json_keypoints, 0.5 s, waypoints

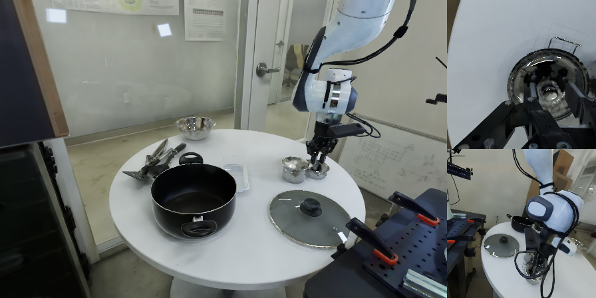R 505 -211 59, -1 1 -100, 23 97 0, 36. Camera 42 555 515, 73 -51 -45, -56 -83 3
{"arm": {"points": [506.3, -211.8, 179.2, 499.0, -238.2, 59.1, 511.8, -183.6, 59.4]}}

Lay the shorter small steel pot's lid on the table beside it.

{"arm": {"points": [508.5, -212.9, 173.9, 505.8, -222.7, 53.9, 510.2, -203.2, 53.9]}}
